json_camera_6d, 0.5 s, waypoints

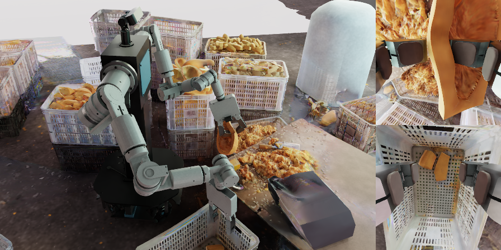R 170 495 1634, 9 78 62, 64 43 -64, 90. L 291 67 2042, 36 77 53, -93 30 20, 5. Camera 1675, 0 -83 -56
{"right": {"position": [0.170, 0.495, 1.634], "rotation": [0.764, -0.453, 0.459, 0.639, 0.433, -0.636], "gripper": 0.090}, "left": {"position": [0.291, 0.067, 2.042], "rotation": [0.003, 0.569, -0.823, -0.931, 0.301, 0.205], "gripper": 0.005}}

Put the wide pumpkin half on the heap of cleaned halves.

{"right": {"position": [0.171, 0.496, 1.632], "rotation": [0.767, -0.448, 0.459, 0.636, 0.434, -0.638], "gripper": 0.089}, "left": {"position": [0.348, -0.011, 2.184], "rotation": [0.102, 0.910, -0.402, -0.860, 0.284, 0.423], "gripper": 0.000}}
